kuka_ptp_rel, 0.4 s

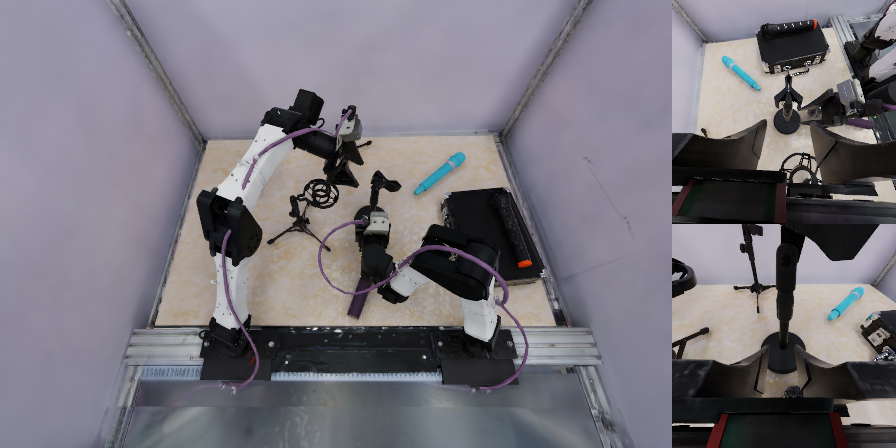R joints 58 114 34 78 62 0, 329 -56 90, 100 -6 -4, -6 -100 2, 39. L joints -24 124 128 -65 61 57, 389 -11 248, -15 -89 -43, -99 16 1, 73. Camera -109 18 862, 49 4 -87, 1 -100 -4

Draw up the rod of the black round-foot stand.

R: PTP_REL {A1 -3.48, A2 1.74, A3 3.19, A4 -1.26, A5 -3.22, A6 -0.10}
L: PTP_REL {A1 -2.30, A2 -0.41, A3 -3.48, A4 6.02, A5 -1.16, A6 -3.12}
L: GRIP(73.4)
